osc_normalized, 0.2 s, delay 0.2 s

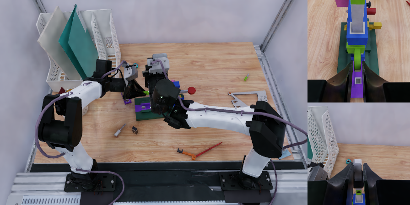R 336 54 318, 99 11 10, 11 -99 -1, 12. L 339 96 147, 9 -96 -27, -99 -10 1, 10. Camera -200 51 920, 53 0 -85, -1 -100 -1

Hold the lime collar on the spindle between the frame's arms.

[0.000, -0.004, -0.032, -0.011, 0.008, -0.007, 1.00, 0.000, 0.000, -0.002, 0.000, 0.000, 0.000, 1.00]
